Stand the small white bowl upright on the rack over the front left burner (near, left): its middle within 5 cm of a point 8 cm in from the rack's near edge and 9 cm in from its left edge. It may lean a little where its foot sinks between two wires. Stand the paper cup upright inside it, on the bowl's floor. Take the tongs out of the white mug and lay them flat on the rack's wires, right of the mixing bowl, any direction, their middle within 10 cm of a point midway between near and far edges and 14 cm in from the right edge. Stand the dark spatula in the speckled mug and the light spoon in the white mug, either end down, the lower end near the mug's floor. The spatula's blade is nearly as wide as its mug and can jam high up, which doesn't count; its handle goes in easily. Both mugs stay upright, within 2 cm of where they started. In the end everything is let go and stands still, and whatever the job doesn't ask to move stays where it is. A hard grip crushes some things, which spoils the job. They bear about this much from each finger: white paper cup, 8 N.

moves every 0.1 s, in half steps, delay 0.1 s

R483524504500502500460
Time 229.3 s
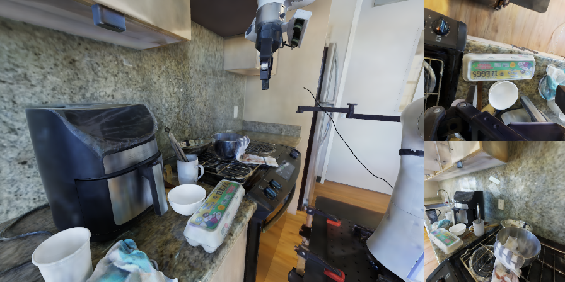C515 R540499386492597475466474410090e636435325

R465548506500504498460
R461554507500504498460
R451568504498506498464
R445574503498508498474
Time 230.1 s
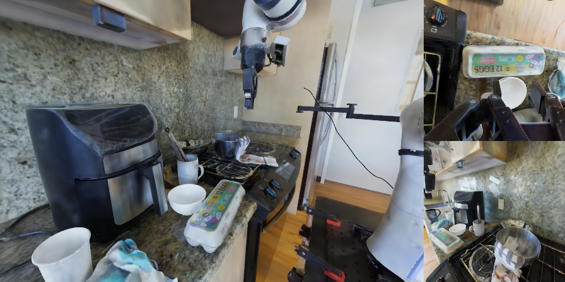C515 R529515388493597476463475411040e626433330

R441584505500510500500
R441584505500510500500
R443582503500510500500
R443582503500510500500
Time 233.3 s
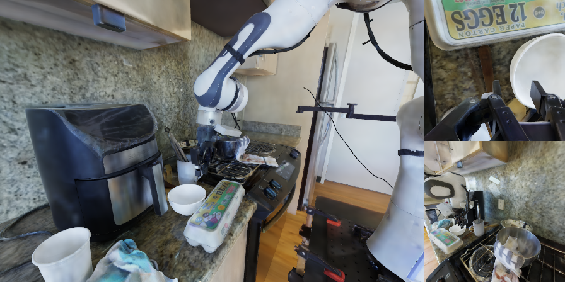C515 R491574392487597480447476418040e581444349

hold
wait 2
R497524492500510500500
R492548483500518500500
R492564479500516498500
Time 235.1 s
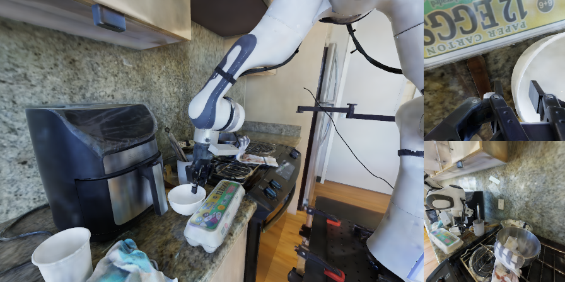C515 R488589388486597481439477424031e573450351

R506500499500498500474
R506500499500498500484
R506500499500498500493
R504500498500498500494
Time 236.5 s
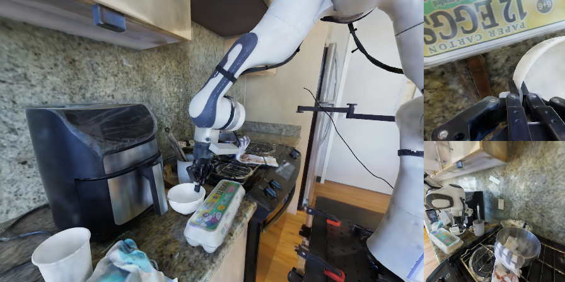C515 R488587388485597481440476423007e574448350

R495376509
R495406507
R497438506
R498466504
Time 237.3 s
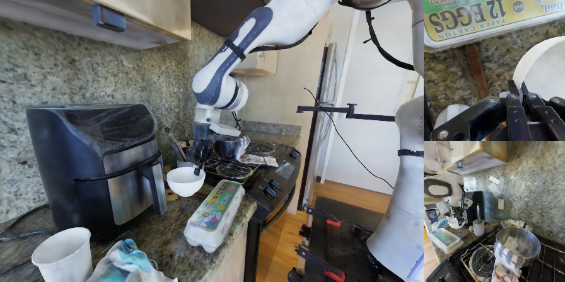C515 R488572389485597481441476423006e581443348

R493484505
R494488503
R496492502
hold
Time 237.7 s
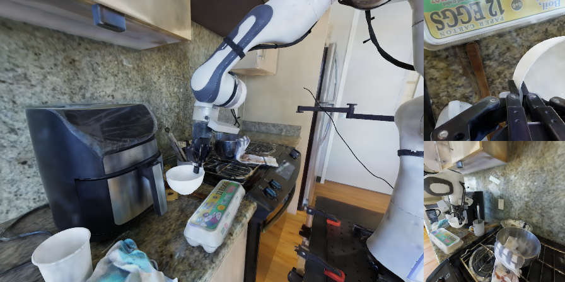C515 R487570389486597481440477424007e581443347

hold
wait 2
R527492513498508502494
R551482528498518502494
R555480529498518502494
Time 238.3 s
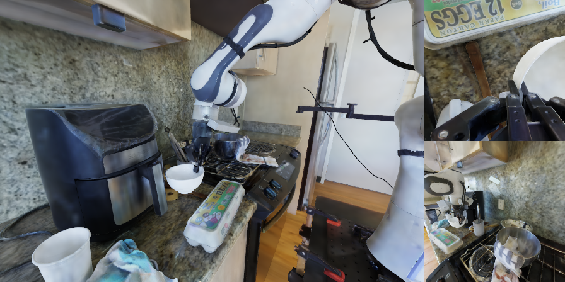C515 R488570390486597482438477425007e582443347

R571474533498522504494
R577470531495526505494
R584470534495530505494
R566476524495524505494
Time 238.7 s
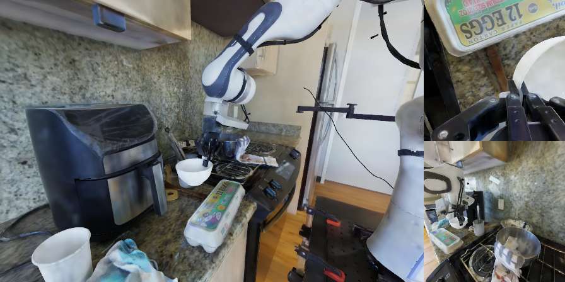C515 R497567397484597483431477432007e588440347

R565480526497524506494
R565482530497528508494
R572484539497532508494
R557486531499526508494
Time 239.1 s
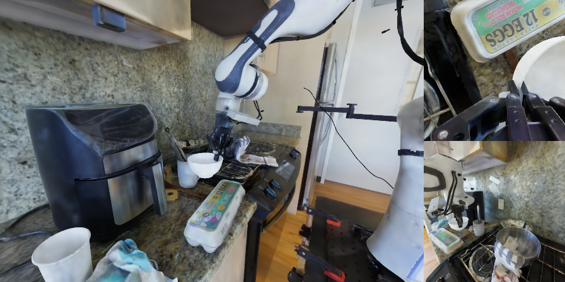C515 R507564403482597483423475441007e595438346

R556492539499528508494
R555496545501530506494
R560502558503534506494
R545504546503526506494
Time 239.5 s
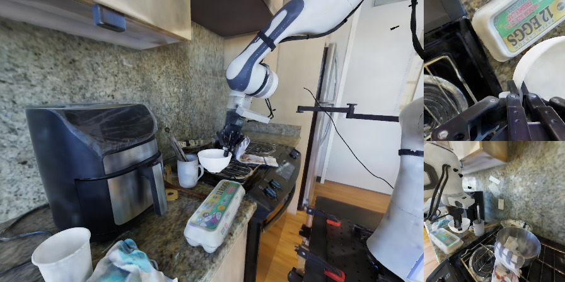C515 R516562409479597485416475452006e600436346

R544510550503528506494
R544514554503530504494
R547518562503534504494
R550528570505536505494
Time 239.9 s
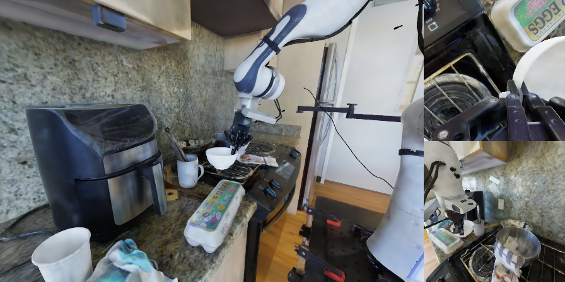C515 R524563417478597488410475463006e601436347

R549536576506538503494
R542540572506534503494
R537548575504534500494
R533550575504532500494
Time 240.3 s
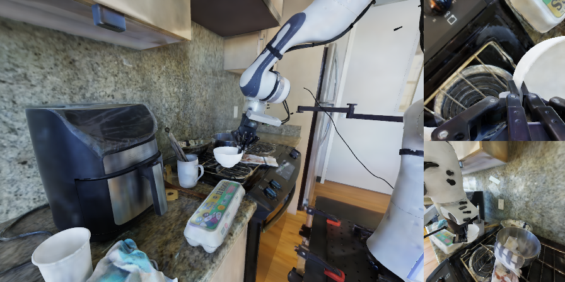C515 R532567426476597493406475478006e601437349

R530548572504530498494
R522546567506524499494
R513544558506520501494
R506540551506516501494
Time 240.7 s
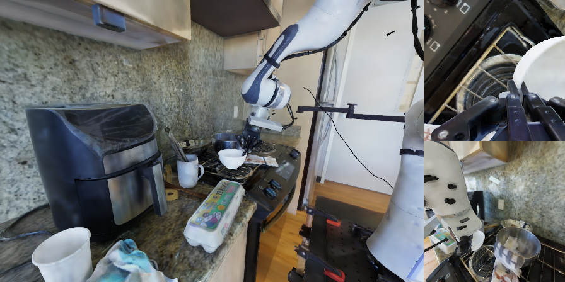C515 R538572433477597496403477490006e598439353

R503532541504512500494
R500530534504510500494
R498528530504508502494
R499528528506508503494
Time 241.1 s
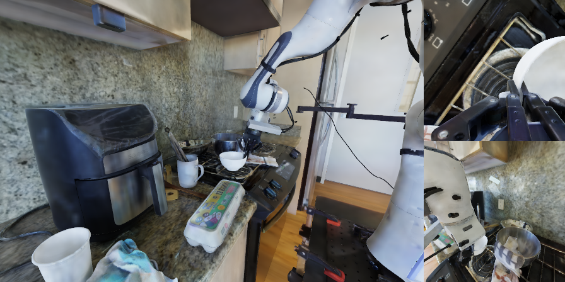C515 R539576436478597497403478495006e595440355

R499524526506506503494
R497524526506504503494
R495524524506502503494
R495524522506500503494
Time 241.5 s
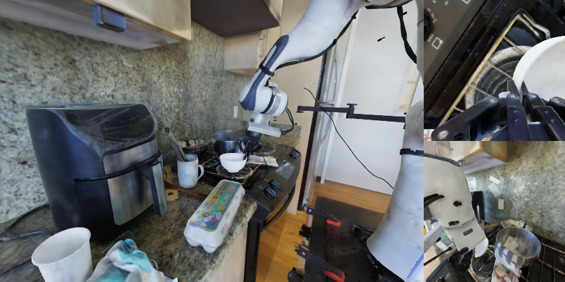C515 R540579437478598498403478497006e593441356

R495522522506500503494
R495520522506500503494
R495516522506500503494
R495512522505500505494
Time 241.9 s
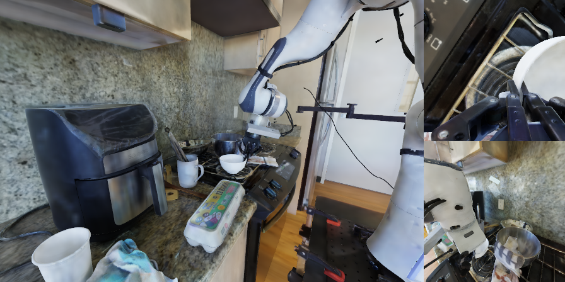C515 R539580437478598498402478498006e592442357

R496510520505500505494
R496510520505500505524
R498510520506498503524
R498510516504498502522
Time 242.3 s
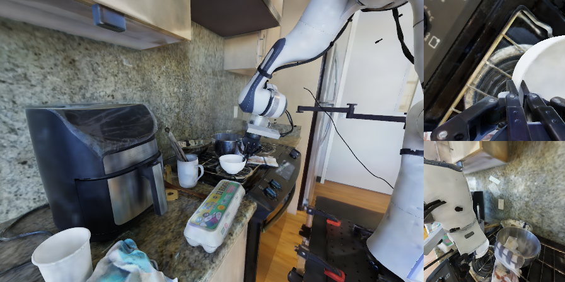C515 R539580438477597498403477498013e592442358

R501512508502500500512
R502512504
R502510500
R500504498
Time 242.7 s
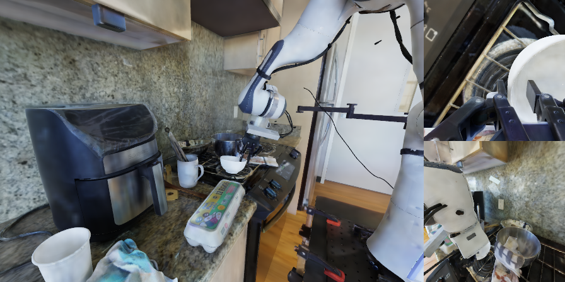C515 R539582440476597500403476497030e591443359

hold
hold
hold
hold
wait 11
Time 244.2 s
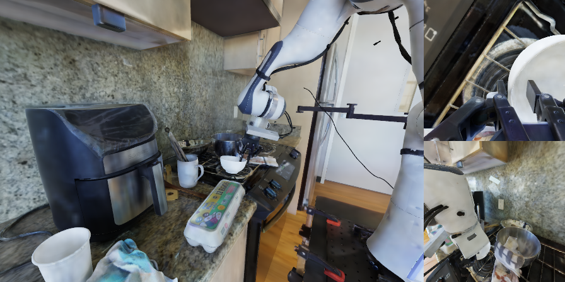C515 R539582440476597500403476497030e591443359

R502500496
R502502496
R502502496
R502502496
R502502496
R502502496
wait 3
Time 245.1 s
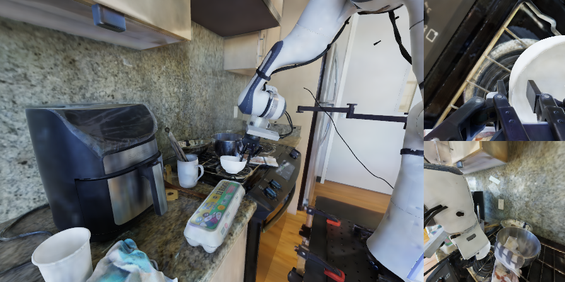C515 R539582440477597500403477497030e591443359

hold
R506470499
R510444499
R491426491490508503525
R470420482479516506525
R442430477469524506521
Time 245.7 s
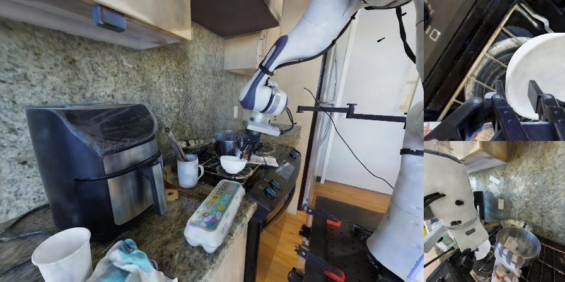C515 R538574438476597497403476502043e594441356

R422446482465528506512
R411460487463532506500
R402472490461534505500
R396480493459534507500
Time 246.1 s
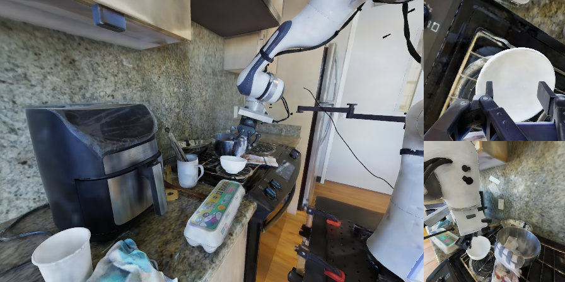C515 R530565434471595485405474518055e596440355

R392486497457534505500
R417498506467524504500
R414498508468524502500
R409496505463526504500
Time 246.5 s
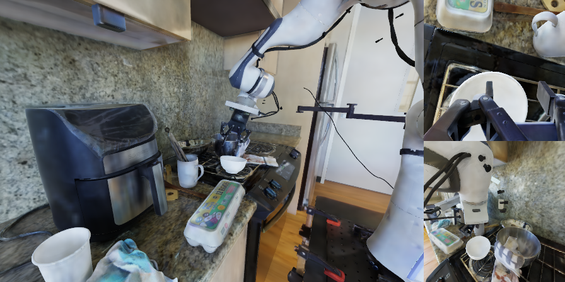C515 R518561430465590472410477537055e592442357

R423498507471520505500
R414496510469520504500
R408494507463524504500
R422496509469520504500
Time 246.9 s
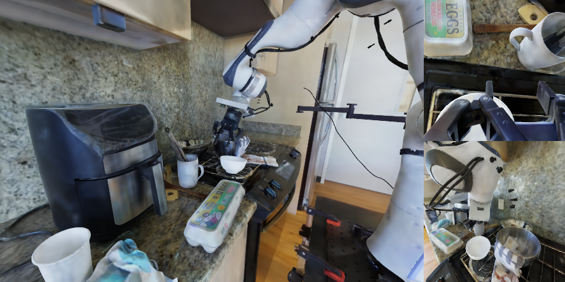C515 R507558428460583462416483552055e587446361

R414496510467520504500
R406496509463522504500
R420498509467518504500
R412498510465520504500
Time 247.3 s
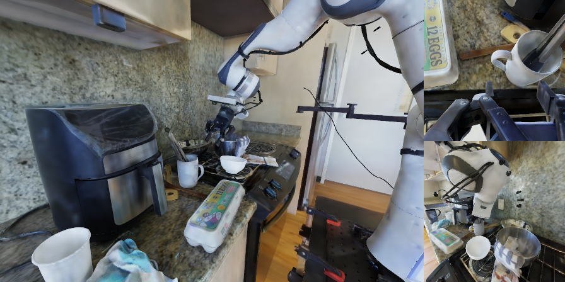C515 R497554426455576454422491562055e583450365

R408498509463520504500
R418498510467518504500
R420500511469516504500
R426502511471516505500
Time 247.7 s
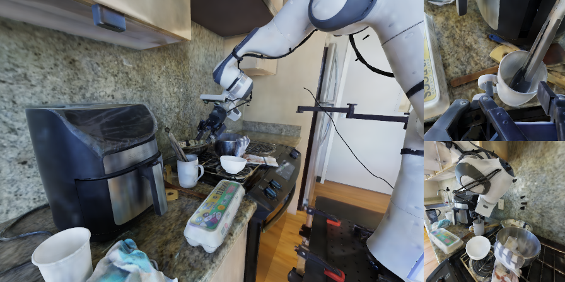C515 R488552425451570448427500569055e579453368

R430502510471514505500
R438504511475512505500
R448506512479510504500
R454506513481510504500
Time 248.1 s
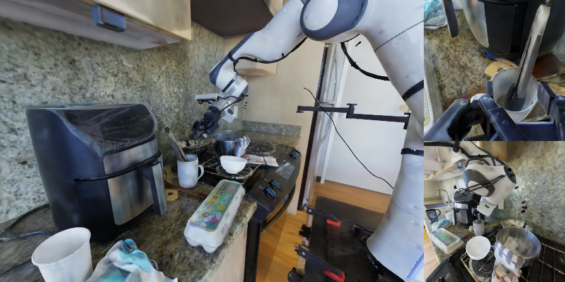C515 R480550425447563443432508573055e576457371

R458506511483508504500
R460506511483508504500
R462506512485506504500
R462508512485506504500
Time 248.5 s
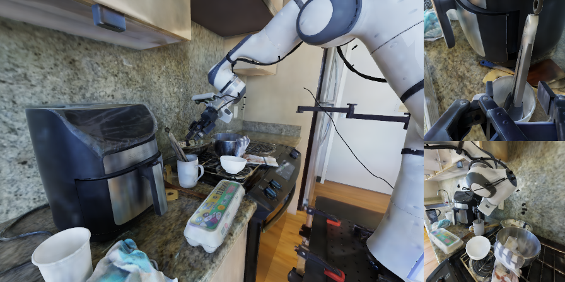C515 R477549425445560442434512574055e575459373

R465508510485506504500
R471510511487506505500
R476512511491504505500
R480512512493504505500
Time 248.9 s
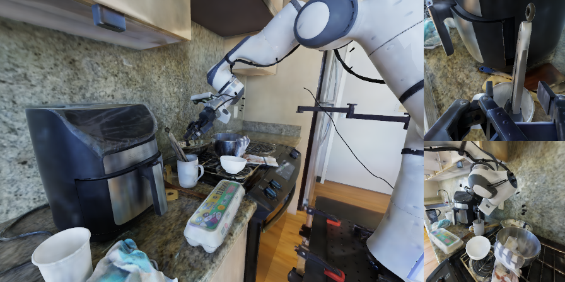C515 R475549424444558441436514575055e574460374

R482512512493502505500
R482512512493502505500
R482512512493502505500
R485512510496502503500
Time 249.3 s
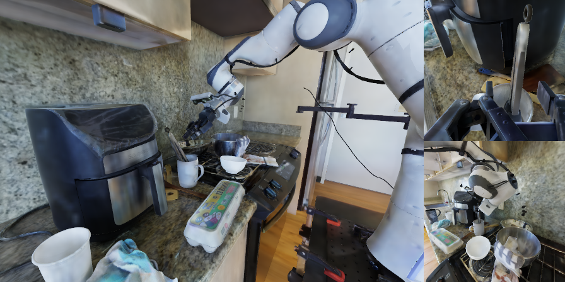C515 R474549425443556440436515575055e574462375

R489510507
R494506503
hold
R500496498
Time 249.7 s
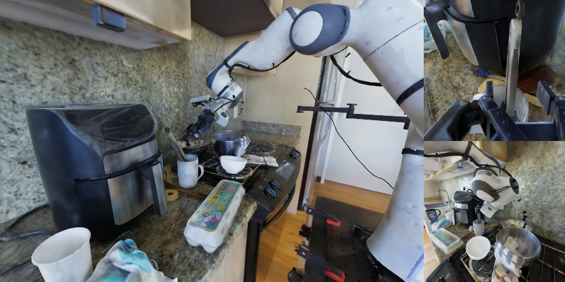C515 R472551426442555440436515576055e573464376

R502494498
R502496498
R504498498
R504498497
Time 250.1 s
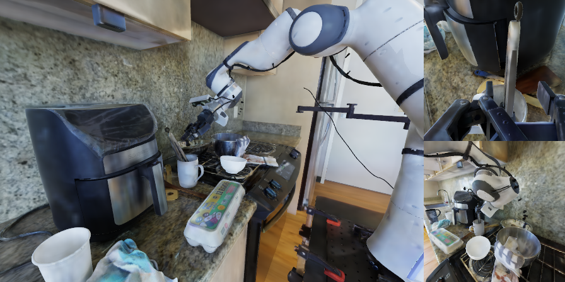C515 R472550426442555440436515576055e573464376

R504498497
R504498497
R504498497
R504498497
R504498497
R504498497
R504500497
R504502497
R502502498
hold
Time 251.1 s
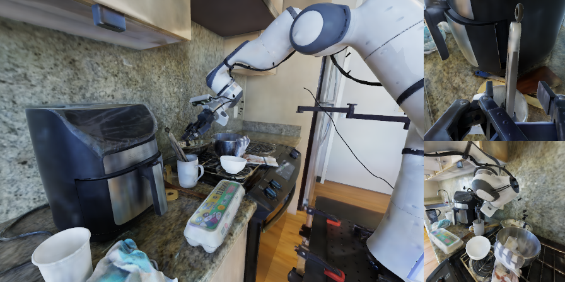C515 R472550426442555440436515576055e573463376

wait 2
R479516487500498500500
R459530475500494500500
R448540465500494500500
R442548463
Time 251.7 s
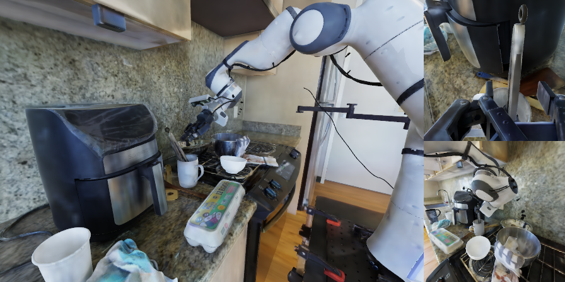C515 R471551423443554439435516575055e573464376

R449548474
R456542485
R464530496
R470524500
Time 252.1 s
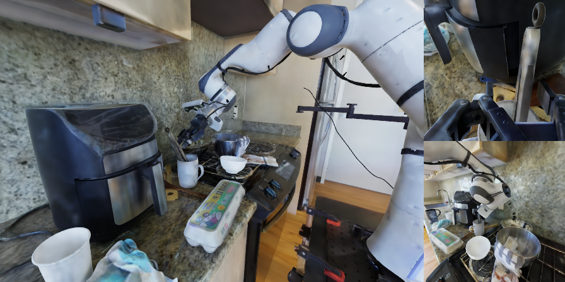C515 R466556416445555437433517573055e570465375

R473518505
R475518505
R477516507
R479514508
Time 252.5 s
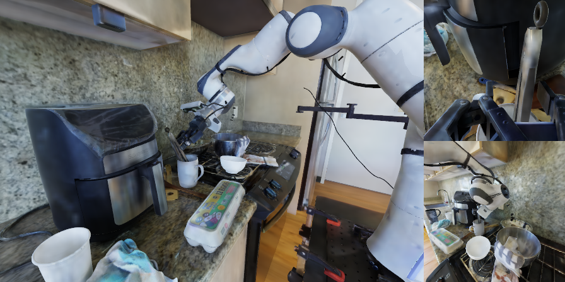C515 R465557416445555437434517573055e569466374

R481514508
R481514510
R481514510502502504460
R483512508502502502460
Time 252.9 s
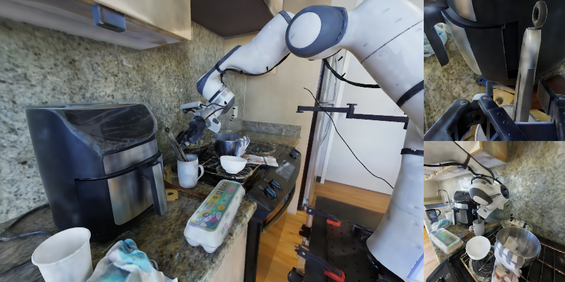C515 R464557416444555438434517573053e569466374

R487510507502500502460
R491504507502500502460
R493500505502498502469
R498496504502498502479
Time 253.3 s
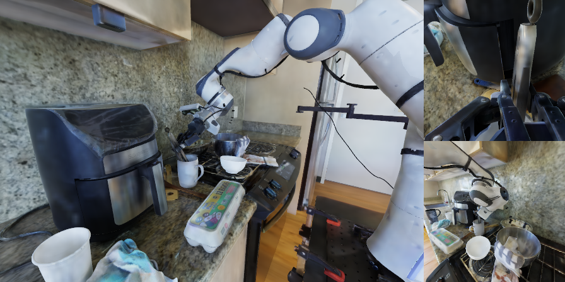C515 R462559416444555438435516574018e568467375

R500496502500498500486
R502496502500500500486
R502498500500500500486
R504498500
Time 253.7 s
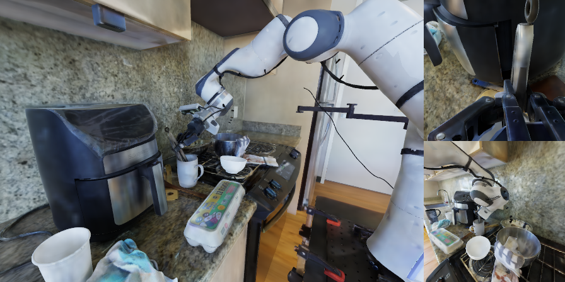C515 R462559417443555439434515574014e568467375

R504498500
R504498500
R504498500
R502478498
R502456498500500502490
R502428498498500504490
R505402495
R507384491493500505490
R509376489493500505490
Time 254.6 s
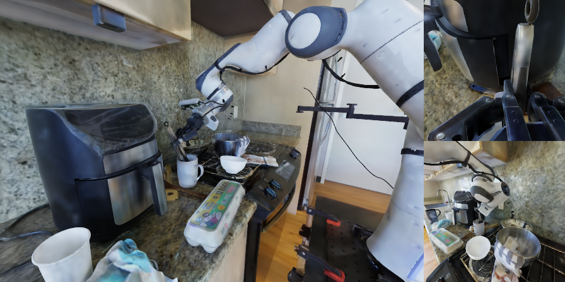C515 R460550418442554439434512574014e570465374

R509372489493500507490
R510370487491500507490
R510382487491500507490
R508394487491502507490
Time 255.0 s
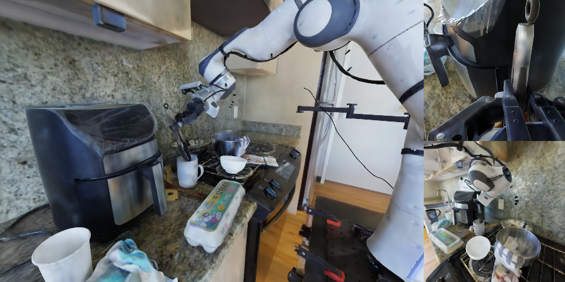C515 R460532418440550438432509573014e573460372

R508430487492502503490
R508458487492502501490
R506480487492500499490
R506490487492500497490
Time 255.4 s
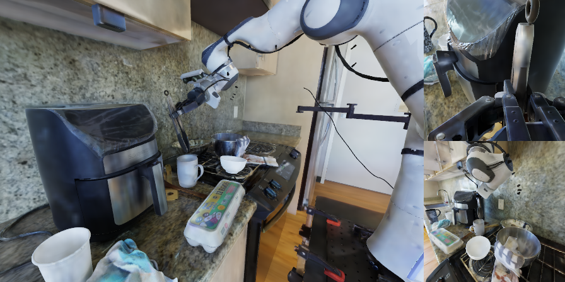C515 R461524418438548438432508573014e576457371

R506492487492500497490
R505492489492502497490
R505492491494502499490
R505494493
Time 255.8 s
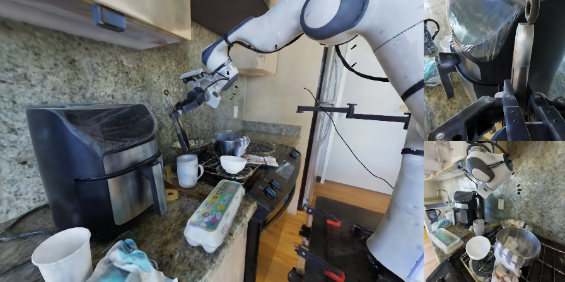C515 R461524417439548437433510573014e576457371

R505496495
R505496495
R505496495
R502496496
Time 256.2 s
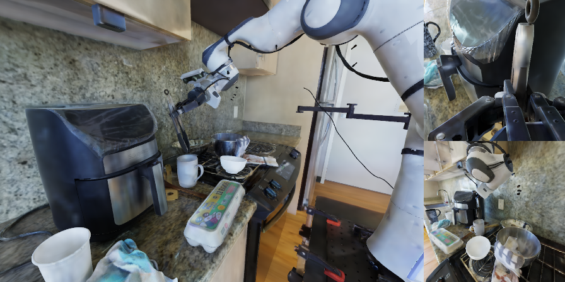C515 R461523416438547436433511573014e576457371

hold
hold
hold
R498504502
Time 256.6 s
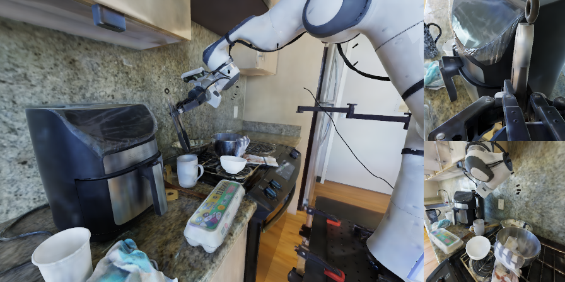C515 R462523416438546436433511573014e577456370

R498504502
R498504502
R498502504
R498502504
R519498524510496499490
R541492545518492498490
R546492550523490497490
R561488562527486495490
R569488563529484493490
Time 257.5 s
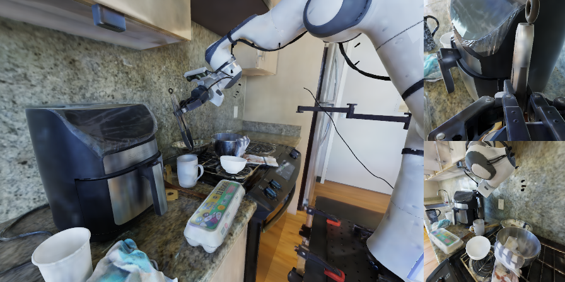C515 R465522421439550439433507574014e578456371

R574490567531480494490
R560494552525484493490
R560496554525482493490
R564498556527482491490
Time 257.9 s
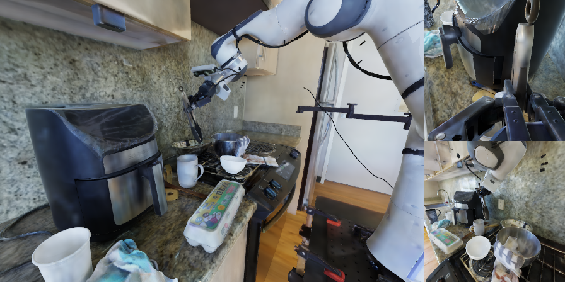C515 R474520430442558443429499571014e580455372

R571500565531480492490
R558500553525482493490
R560500556525482493490
R564504558525482491490
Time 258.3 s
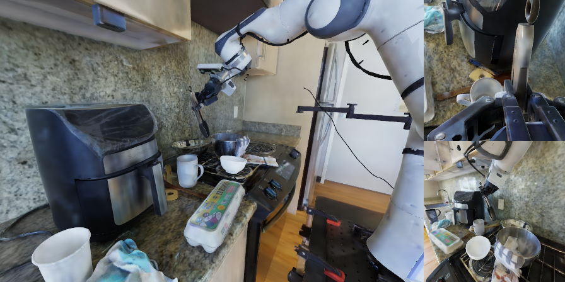C515 R482519438446566448426492567014e582455373

R570506567529480489490
R558506555523482491490
R559508560523482491490
R563512564525480491490
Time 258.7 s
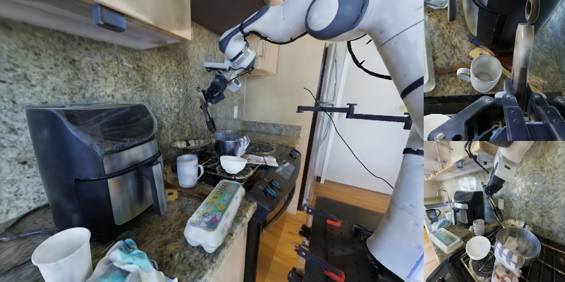C515 R491518446449572453423486562014e583455374

R570516573527480489490
R555516559522482488490
R555518563522482488490
R556522567524482489490
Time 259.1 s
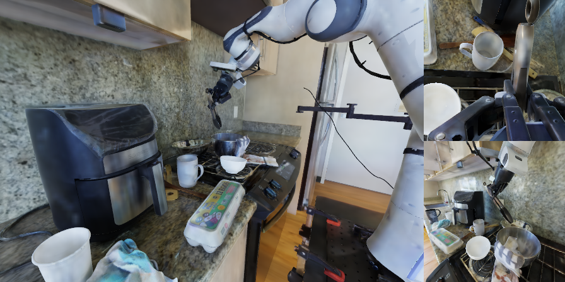C515 R499518455453578459419481556014e585455376

R565526576528480487490
R553524565522482488490
R554524569524482489490
R556528573524482489490
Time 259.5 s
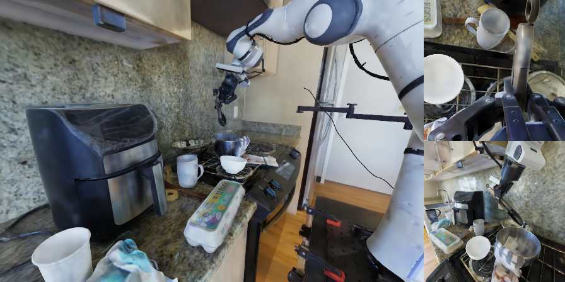C515 R508520464457583465416477549014e586457378

R563532582528482487490
R548528570522484488490
R548530572524484489490
R549534576524484487490
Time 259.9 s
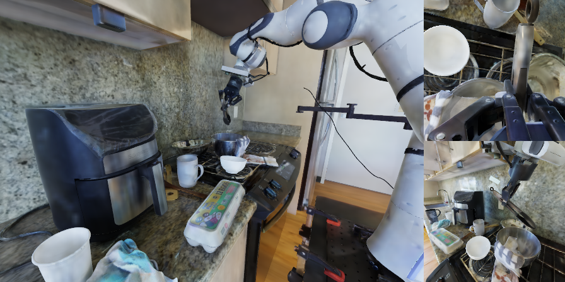C515 R516523472460587470413475542014e587458381

R558538586528482485490
R546534572522486487490
R547536574522484487490
R551538577524484487490
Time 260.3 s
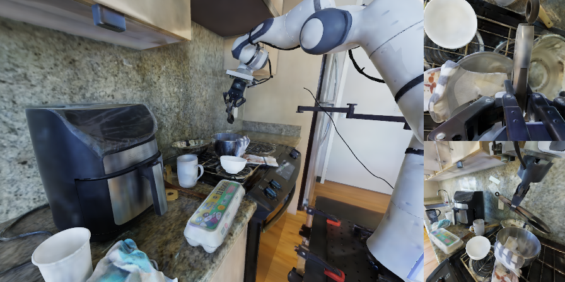C515 R523526480464590476411474536014e587460383

R558542586528482485490
R546536570522484487490
R548538570522484487490
R549542574524482487490
